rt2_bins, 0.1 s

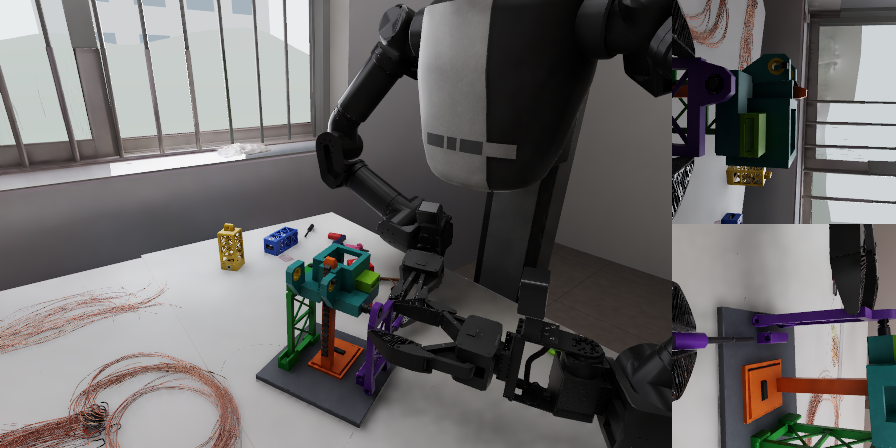R 233 14 27, 86 35 -38, 38 -93 -1, 13. L 360 91 129, 38 -93 0, -93 -38 1, 73. Camera 712 435 479, -57 -73 -38, -79 61 1

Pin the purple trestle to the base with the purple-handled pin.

0 128 128 128 128 128 128 255 129 127 128 128 128 128 92
